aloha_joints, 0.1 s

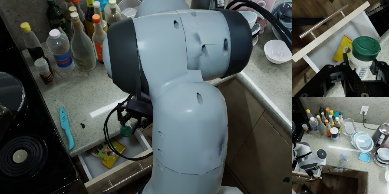R joints 7 20 3 -141 39 139 -20, 369 140 90, -32 38 -87, 13 92 36, 38. Camera -118 73 1030, 55 0 -83, 1 -100 0
[0.117, 0.347, 0.058, -2.465, 0.685, 2.427, -0.351, 0.44]

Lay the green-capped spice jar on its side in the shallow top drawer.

[0.196, 0.320, 0.044, -2.526, 0.506, 2.525, -0.369, 0.00]
